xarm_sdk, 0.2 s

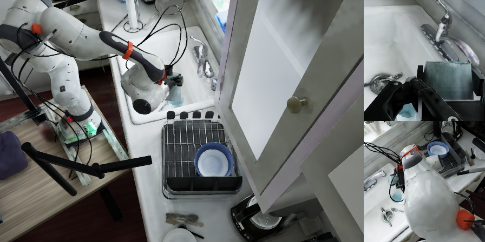R 422 -180 219, 73 52 -46, 65 -72 23, 60. Camera -38 -923 1201, 30 44 -84, 82 -57 0
arm.set_servo_cartesian([422.3, -180.4, 219.0, 153.3, -59.3, 65.7])
arm.set_gripper_position(583)

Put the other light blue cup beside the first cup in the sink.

arm.set_servo_cartesian([452.0, -148.1, 151.7, 170.2, -39.9, 65.2])
arm.set_gripper_position(189)
